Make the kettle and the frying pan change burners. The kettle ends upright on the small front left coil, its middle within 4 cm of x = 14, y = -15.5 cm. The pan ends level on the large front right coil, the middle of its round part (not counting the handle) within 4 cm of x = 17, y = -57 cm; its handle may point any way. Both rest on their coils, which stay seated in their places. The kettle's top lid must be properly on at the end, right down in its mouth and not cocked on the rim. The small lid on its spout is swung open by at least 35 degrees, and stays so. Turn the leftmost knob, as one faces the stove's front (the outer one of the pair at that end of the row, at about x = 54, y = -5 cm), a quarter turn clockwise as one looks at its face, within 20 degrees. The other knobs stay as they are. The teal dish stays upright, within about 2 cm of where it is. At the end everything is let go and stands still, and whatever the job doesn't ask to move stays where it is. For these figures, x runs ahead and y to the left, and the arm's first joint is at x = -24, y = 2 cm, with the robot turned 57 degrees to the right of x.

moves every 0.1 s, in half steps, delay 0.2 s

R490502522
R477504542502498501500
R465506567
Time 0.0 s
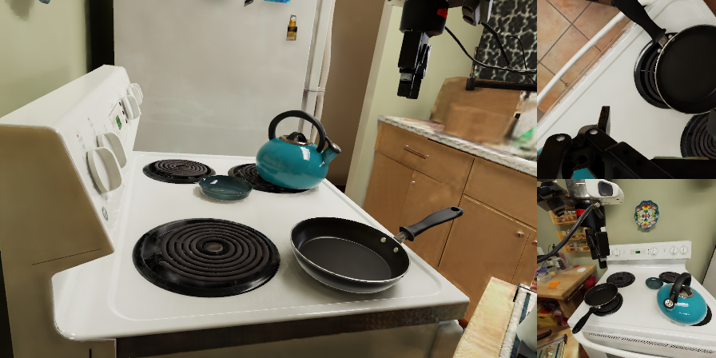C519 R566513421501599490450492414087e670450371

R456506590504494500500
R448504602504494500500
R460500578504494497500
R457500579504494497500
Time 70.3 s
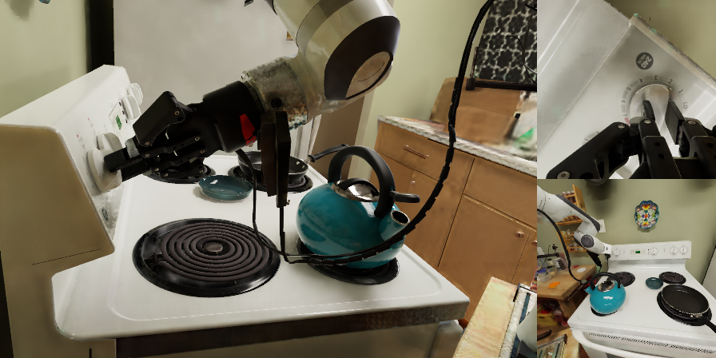C519 R460536346417544467482421441018e608460377

R496504505432538471500
R496506505460522483500
R496506505480512490500
R496506505489508495500
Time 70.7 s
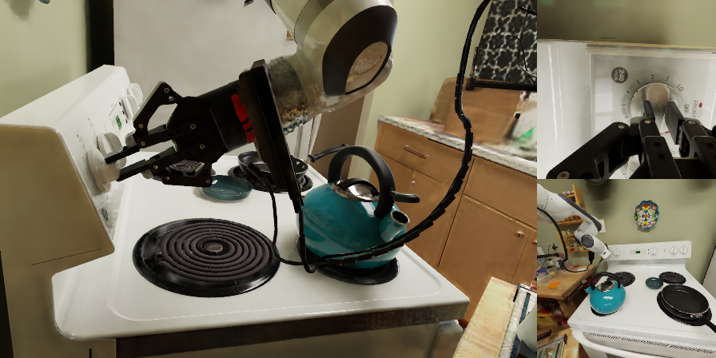C519 R460535345416544467458410489018e608460379

R496506505493506497500
R496506505495506497500
R496506505496504498500
R496506505
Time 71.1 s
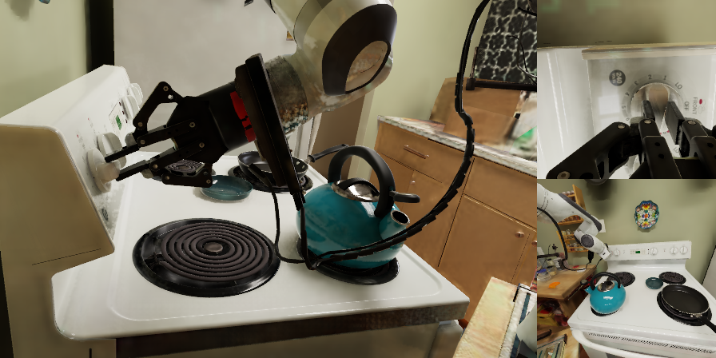C519 R460535345416544467455411495018e608460380

R496506505
R511498510498502499530
R528490516498502499530
R541482522498502499528
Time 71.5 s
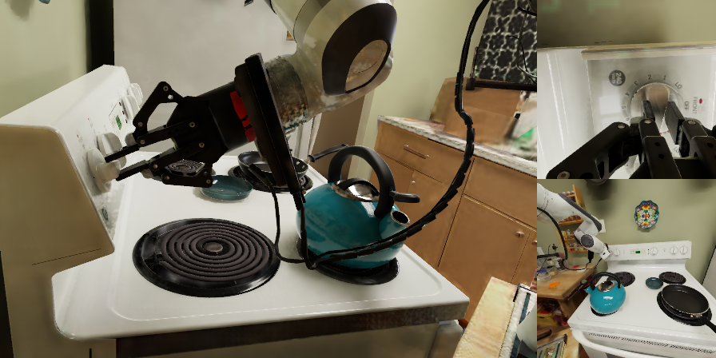C519 R460535345416544467455411495019e608460380

R554478522498502499518
R562476519498502499508
R566478514
R564482511
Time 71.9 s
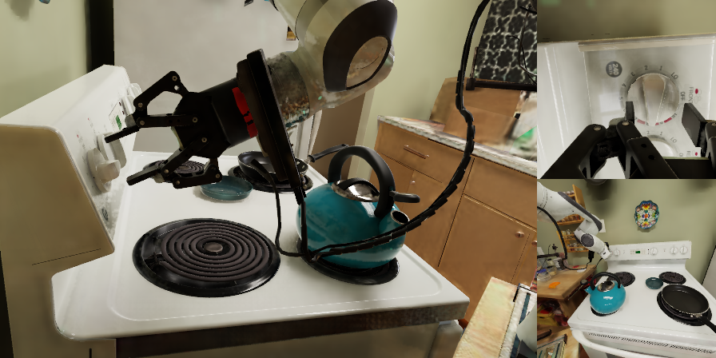C519 R461534348416544468455411496048e609459380

R558486508
R556490509
R553492510
R551492509
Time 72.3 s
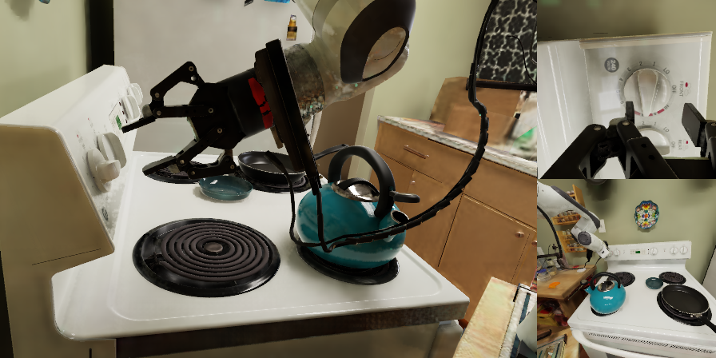C519 R465531349416543469455411496048e613457381

R551492509
R546494507
R540496504
R537498502
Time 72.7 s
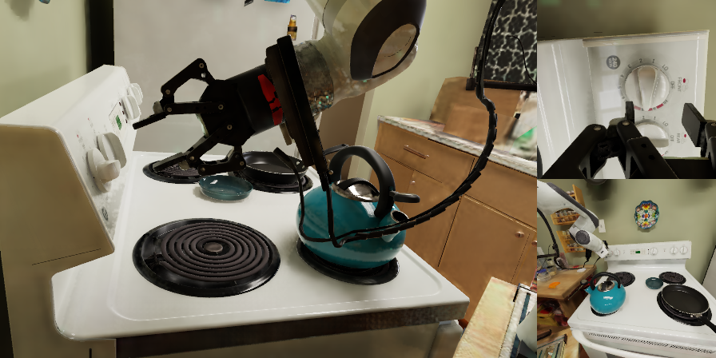C519 R468530350416544469455411496048e616456381

R532500502
R532500502
R530500501
R529500501
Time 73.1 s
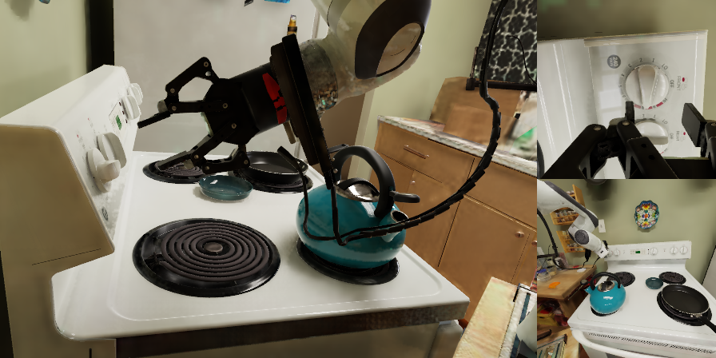C519 R469530351416544469455411496048e617455381

R524502501
R515504501
R507506499
R500506500
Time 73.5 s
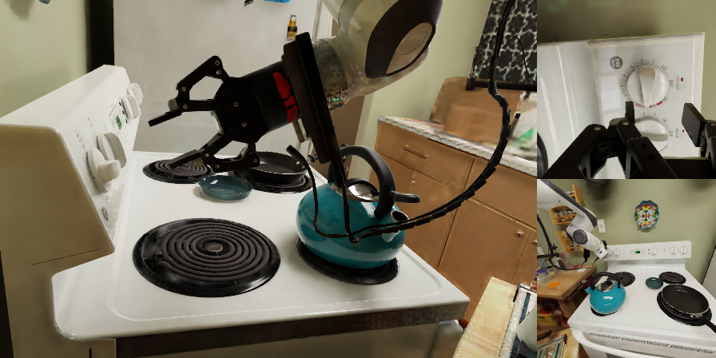C519 R472529351416543468455411497048e620454381

R496504500
R494502499
R494500499
R494500499
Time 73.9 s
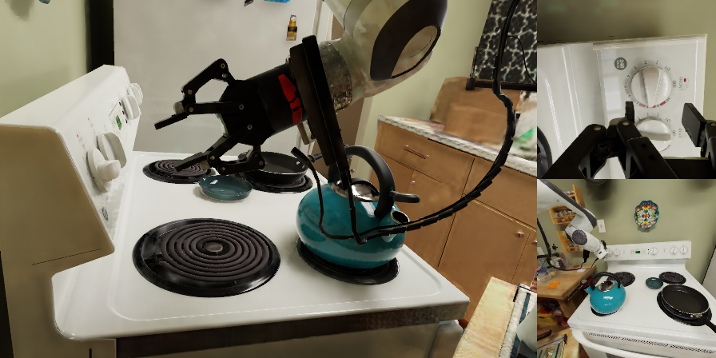C519 R473529351416544468455411497048e621453382

R494500499
R494500499
R494500499
R494500499
R494500499
R494500499
R494500499
R494502499
R496502500
R497504501
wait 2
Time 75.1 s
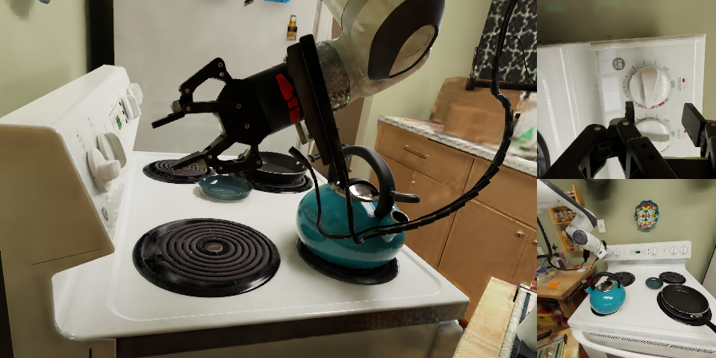C519 R472529351416543468455411497048e621453382

hold
hold
hold
hold
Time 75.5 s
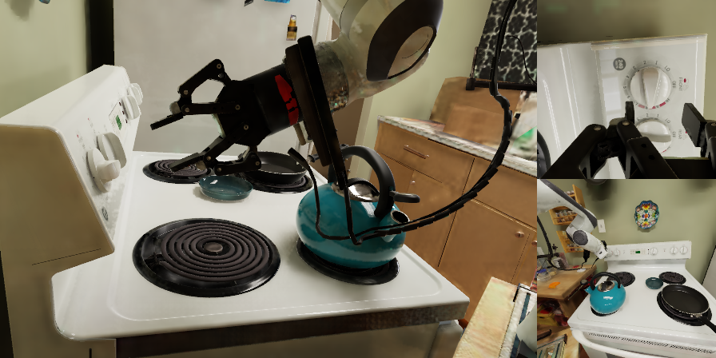C519 R472530351416543468455411497048e620453382

hold
hold
hold
hold
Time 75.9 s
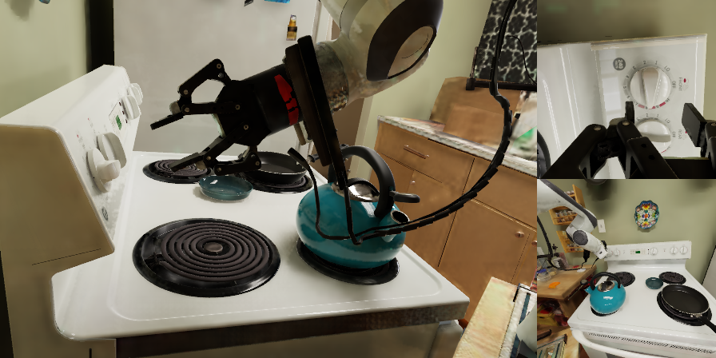C519 R472530351416544468455411497048e620453382

hold
hold
hold
hold
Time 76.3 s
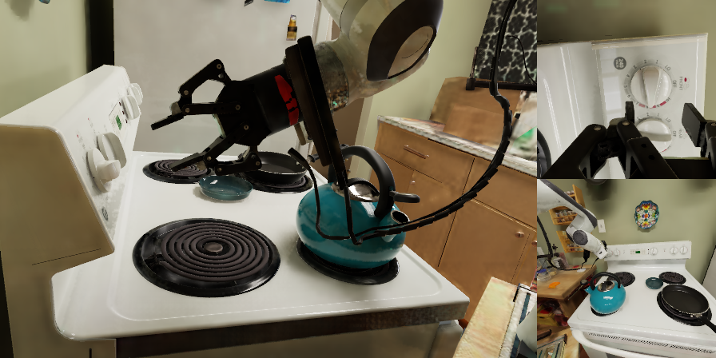C519 R472530351416544468455411497048e620453382

hold
hold
hold
hold
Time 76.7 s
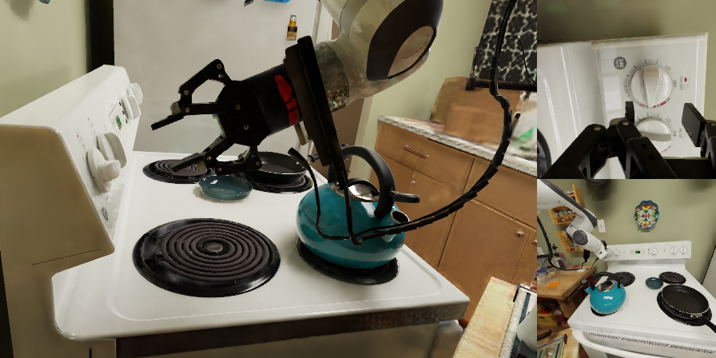C519 R472530351416544468455411497048e620453382

done
